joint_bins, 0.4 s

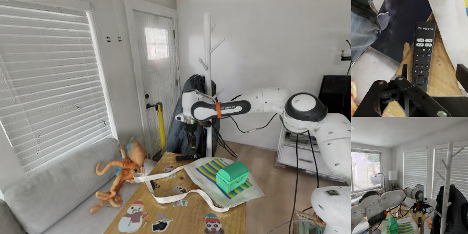R joints 113 -49 -108 -84 -47 100 -32, 657 -205 86, 1 0 -100, -64 77 -1, 70. Camera 262 575 629, 50 -79 -37, -86 -51 -6

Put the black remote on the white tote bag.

136 124 124 138 126 126 129 204
